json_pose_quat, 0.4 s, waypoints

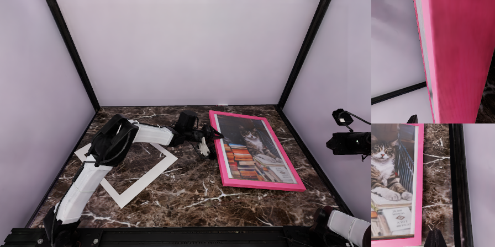R 235 -481 203, 63 1 -77, 0 -100 -1, 0. L 380 -129 79, 12 -93 -35, 4 36 -93, 42. Camera -177 16 671, 75 1 -66, 0 -100 -1
{"right": {"position": [0.235, -0.481, 0.203], "rotation": [0.004, -0.942, 0.000, -0.335], "gripper": 0.000}, "left": {"position": [0.380, -0.129, 0.079], "rotation": [0.062, -0.018, 0.822, -0.565], "gripper": 0.042}}

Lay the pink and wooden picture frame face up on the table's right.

{"left": {"position": [0.364, -0.118, 0.023], "rotation": [0.013, -0.042, 0.859, -0.510]}}
